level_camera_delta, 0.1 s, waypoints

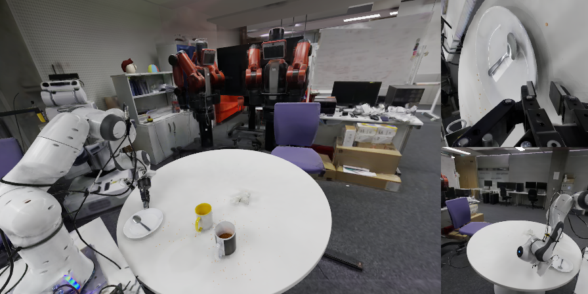R -474 673 759, 23 59 -78, -16 81 56, 24. Camera 696, -3 41 91, 100 8 0

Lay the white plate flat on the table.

R508500474500500500501
